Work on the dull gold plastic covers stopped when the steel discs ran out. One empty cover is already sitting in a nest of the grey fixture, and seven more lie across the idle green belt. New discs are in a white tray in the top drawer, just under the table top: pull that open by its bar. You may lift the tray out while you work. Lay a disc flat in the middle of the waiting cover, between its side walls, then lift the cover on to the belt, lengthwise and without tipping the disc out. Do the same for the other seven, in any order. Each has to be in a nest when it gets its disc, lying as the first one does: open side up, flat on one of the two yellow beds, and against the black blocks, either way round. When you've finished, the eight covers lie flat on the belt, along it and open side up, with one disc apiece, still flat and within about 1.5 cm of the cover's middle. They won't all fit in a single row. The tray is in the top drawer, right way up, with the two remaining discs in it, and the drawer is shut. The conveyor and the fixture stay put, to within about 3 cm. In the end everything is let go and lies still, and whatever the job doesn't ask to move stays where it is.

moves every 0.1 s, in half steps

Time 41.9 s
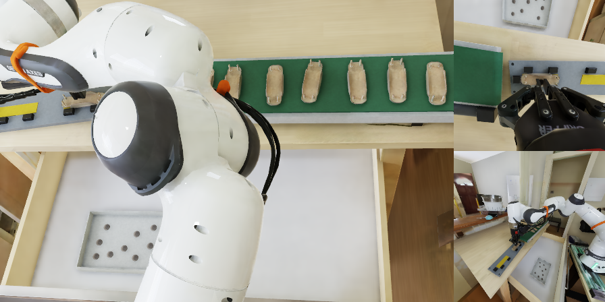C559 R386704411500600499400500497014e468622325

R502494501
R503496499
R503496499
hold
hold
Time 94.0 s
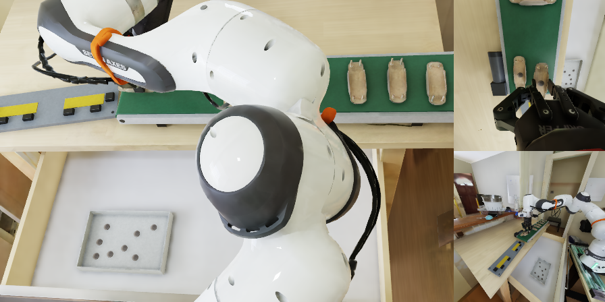C559 R427693403499600497486497401032e497617309

R517546475505496498490
R503524488507494499490
R500506496507496499490
R503494499507498499490
R504490500507498499490
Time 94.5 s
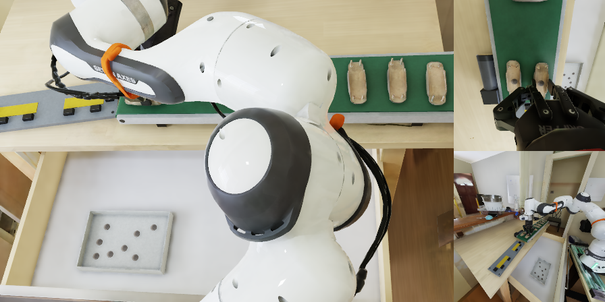C559 R427699401499600497488497401032e499618308

R504490500507498499490
R504490500507498499490
R505496498505498498490
R506502496
R506506496
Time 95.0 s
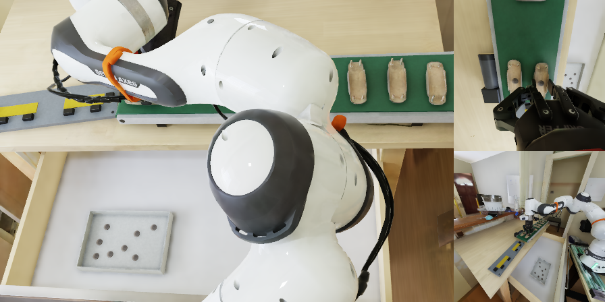C559 R427699401499600499489499401032e500618307

R505510498
R505508498
R504506500
R504504500
R504502502
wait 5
